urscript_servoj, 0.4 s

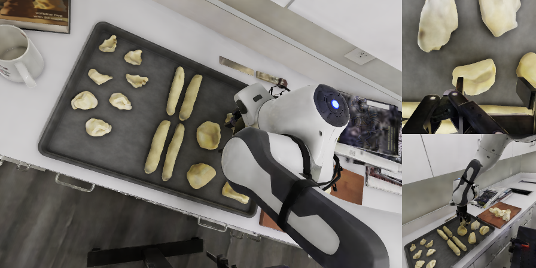R joints -23 23 13 -125 -3 149 -83, 563 -87 95, 4 6 -100, -95 30 -2, 69. Camera 449 200 724, 19 -32 -93, -7 -95 32
servoj([-0.4038, 0.4080, 0.2283, -2.1786, -0.0493, 2.6023, -1.4444])
rq_move(55)

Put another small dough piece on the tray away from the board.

servoj([-0.5081, 0.3412, 0.2167, -2.2465, -0.0033, 2.5931, -1.5717])
rq_move(57)
